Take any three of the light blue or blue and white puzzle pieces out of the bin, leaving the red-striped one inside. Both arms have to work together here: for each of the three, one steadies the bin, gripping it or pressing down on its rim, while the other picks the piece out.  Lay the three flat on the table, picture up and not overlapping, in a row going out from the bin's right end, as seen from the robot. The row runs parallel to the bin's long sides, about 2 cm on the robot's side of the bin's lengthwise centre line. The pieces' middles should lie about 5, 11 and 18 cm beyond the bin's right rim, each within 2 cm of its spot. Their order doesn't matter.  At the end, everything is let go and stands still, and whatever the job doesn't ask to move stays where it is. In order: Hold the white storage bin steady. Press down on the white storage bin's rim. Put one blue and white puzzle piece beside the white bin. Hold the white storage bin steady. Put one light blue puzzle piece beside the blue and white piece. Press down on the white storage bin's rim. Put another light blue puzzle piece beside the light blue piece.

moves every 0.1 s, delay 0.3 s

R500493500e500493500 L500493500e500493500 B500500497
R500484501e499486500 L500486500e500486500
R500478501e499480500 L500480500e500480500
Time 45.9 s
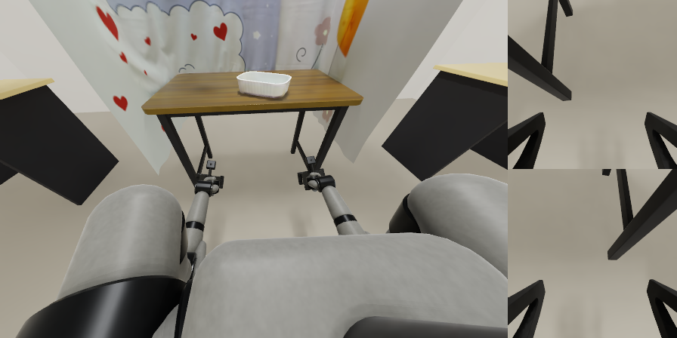C546 R575655388506565576598482507089e573603270 L438656381484565574598520504089e455603264

R499476501e499478501 L500478500e500478500
R499476502e500478501 L500478500e500478500
R499476502e499478501 L500478500e500478500
R499476501e499478500 L500478500e500478500
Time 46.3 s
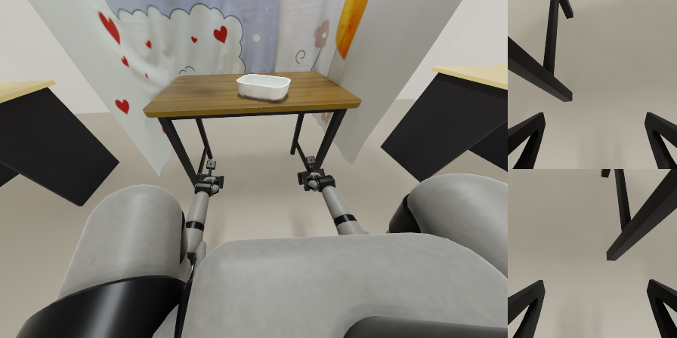C547 R576657384509565575598482504089e570605266 L438657381486565575598520501089e452605263

R499476501e500477500 L500478500e500477500
R500477501e500477500 L500477500e500477500
R500476501e500477500 L500478500e500477500
R500476501e499478500 L499478500e500477500
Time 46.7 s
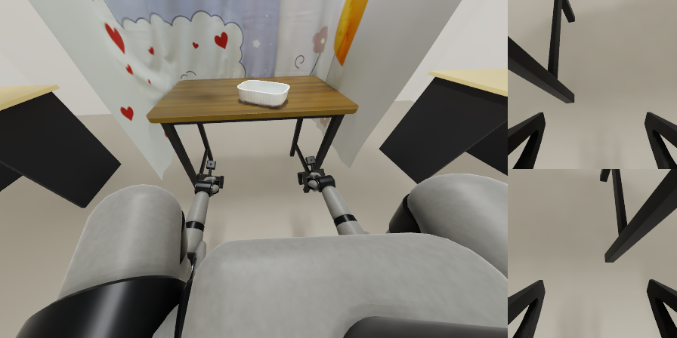C546 R577653394507565576598482506089e575601275 L440654388484565574598520503089e456601270

R500476501e499478500 L499478500e500478500
R499476501e500478500 L500478500e500478500
R500477501e500477500 L500478500e500477500
R500477501e500477500 L500478500e500477500
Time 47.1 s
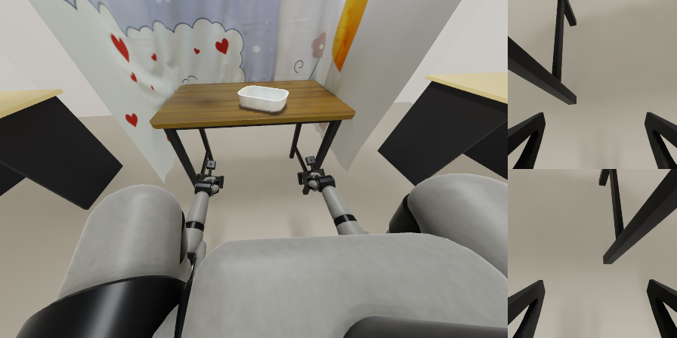C546 R576654384508565576598482505089e573602266 L439655379485565574598520502089e454602262

R500476501e500477500 L500478500e500477500
R500476500e499478500 L500478500e500477500
R500476501e499478500 L500477500e500477500
R499477501e500477500 L500477500e500478500
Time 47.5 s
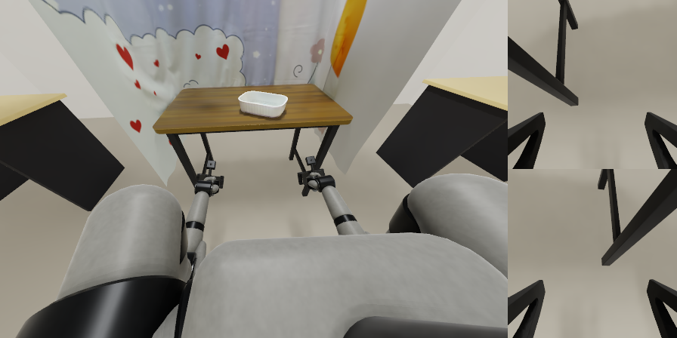C547 R575658387506565576598482507089e574606269 L438658380483565574598520504089e456605263

R500476501e500477500 L500478500e500478500
R500476501e500478500 L500478500e500477500
R500476501e499478500 L500478500e500477500
R499476501e499478500 L500477500e500477500
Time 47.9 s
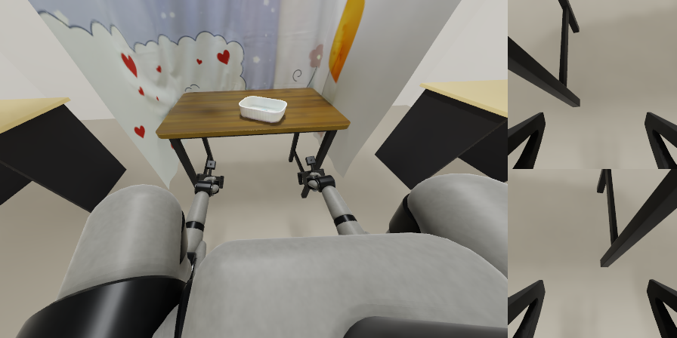C547 R573658385507565576598482506089e569606267 L435658379485565574598520502089e451605262

R499477501e500477500 L500477500e500477500
R500477501e500477500 L499478500e500477500
R500476501e500478500 L499478500e500478500
R500477500e500478500 L500477500e500478500
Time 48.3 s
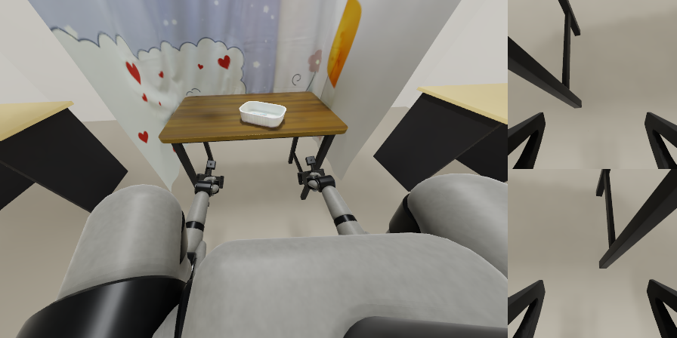C547 R577657384508565576598482505089e573604266 L439657379485565574598520502089e454604262

R500476501e500478500 L501478500e500478500
R500477501e499477500 L500478500e500477500
R500476501e499477500 L500478500e500477500
R499476501e500477500 L500477500e500477500
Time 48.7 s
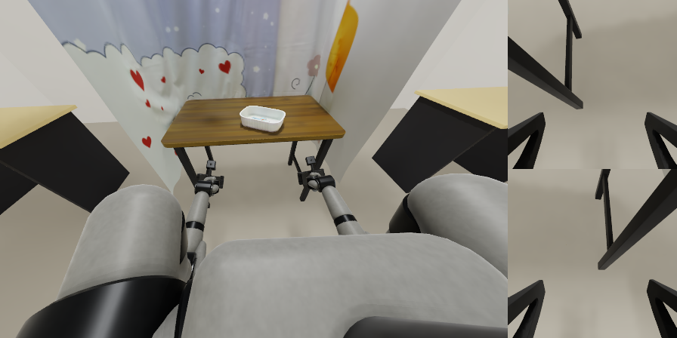C546 R574656387507565576598482506089e572604269 L437656381484565574598520503089e453603264

R499476501e500477500 L500477500e500477500
R500476501e500478500 L500477500e500478500
R500476501e499478500 L500477500e500478500
R500476501e499478500 L500478500e500478500
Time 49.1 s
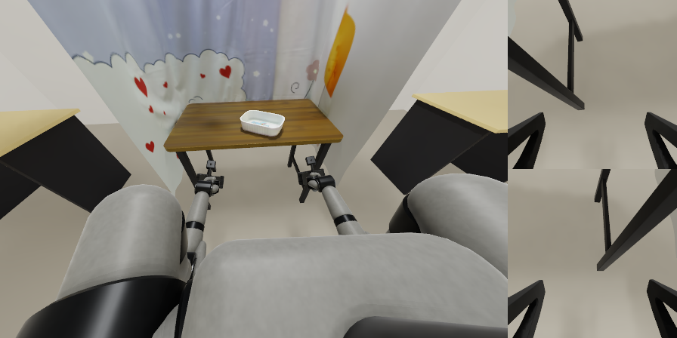C546 R576656386507565576598482506089e573604268 L439657380484565574598520503089e455604263

R499477501e500477500 L500478500e500477500
R499476501e500477500 L500478500e500477500
R500476501e500477500 L500477500e500477500
R500476501e499477500 L500477500e500477500
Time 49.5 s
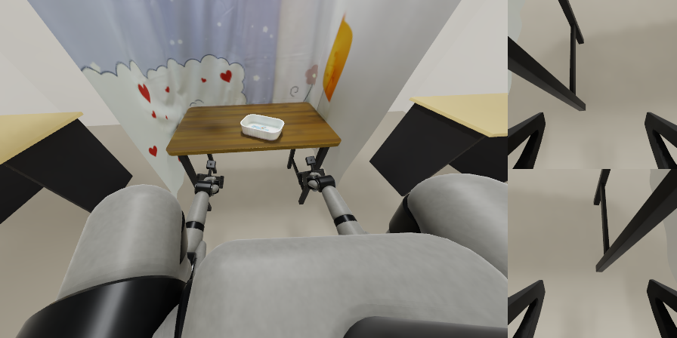C546 R571655386507565576598482506089e569603268 L434656380484565574598520503089e450603263

R500476501e499478500 L499477500e500477500
R499476501e500478500 L500478500e500478500
R499477501e500478500 L500478500e500478500
R500479501e500480500 L500480500e500480500
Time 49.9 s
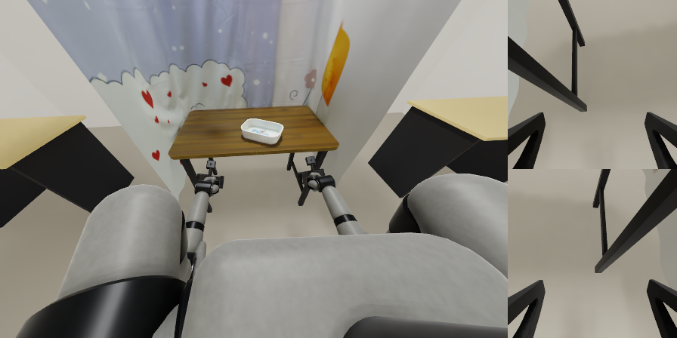C546 R576655387509565575598482504089e570603269 L438656384486565575598520501089e452603266

R500485501e500486500 L500487500e500486500
R500491501e499493500 L500493500e500493500
R500495501e499497500 L499497500e500497500
R499497501e499498500 Le500498500
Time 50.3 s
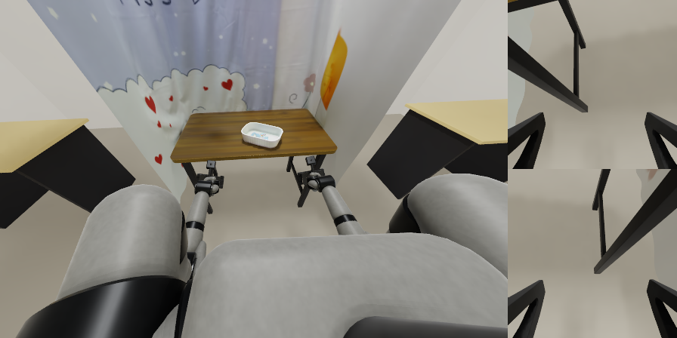C546 R574656386508565576598482505089e570604268 L436657382485565575598520502089e451604264

R499497501e500498500 Le500498500
R499497501
R500498500
R500498500
R500498501
R500497501
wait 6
R492491497498494500500 L509493500500506499500
R485483495496488500500 L517487500499512499500
R481477493494484500494 L524482500499516498492
R482477491493483499494 L527483498499518498492
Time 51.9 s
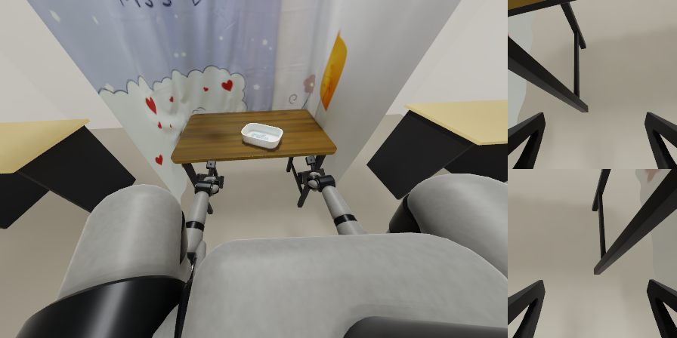C546 R573655388506565576598482507089e571603270 L436656382485565574598521502089e451603265

R481474492493482499493 L526481499499518498491
R481474492493481499500 L526481499498518498500
R481474492494481498495 L526479500498519498493
R482474491494482497500 L526478501499519499495
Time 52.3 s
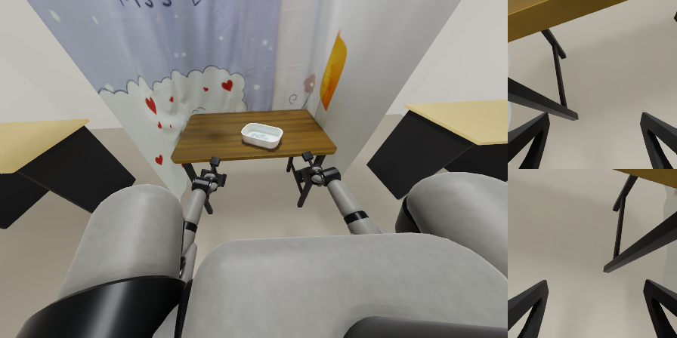C546 R566647386493570571595484526083e578601269 L444650382500566575597518484081e446601263

R481475491493482497494 L525479500499518499493
R482473492493482497500 L527479500499518498495
R483472493494483497494 L527479500499519498493
R483471492495483496500 L527477501499519499495
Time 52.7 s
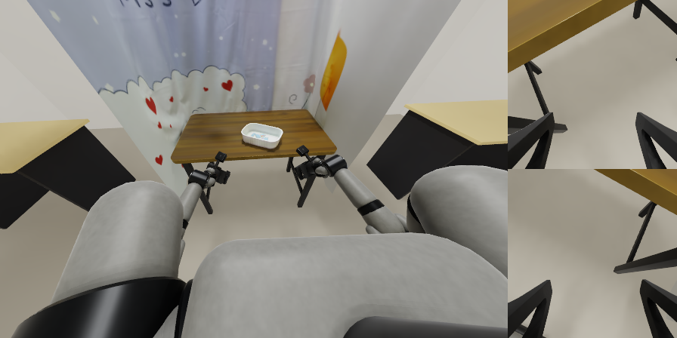C546 R556636381475577559583486554076e590591273 L456642383523568570589515456071e437596264

R482473491494482496494 L527477501499519499493
R482472492494482496500 L527477501499519499495
R484471494495483495494 L525479501498518499492
R484471494496483494500 L524480500498518499495
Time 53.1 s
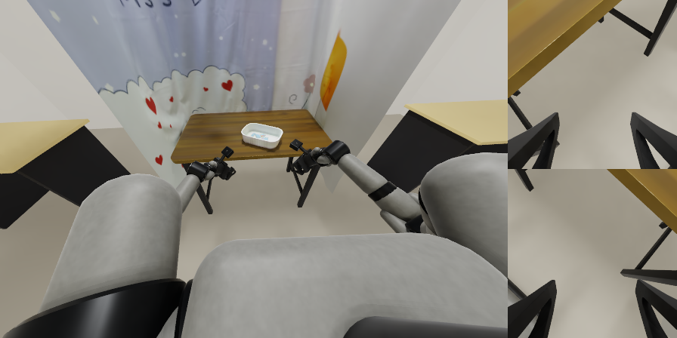C546 R547626377465583544566488575068e597579280 L467635382542569559574511434062e432590268

R485472495496483493494 L525479500499519500493
R487472496496483493500 L525479500499519500495
R486470497497483494494 L525479501498518500493
R485470496497483494500 L526478502498518500495
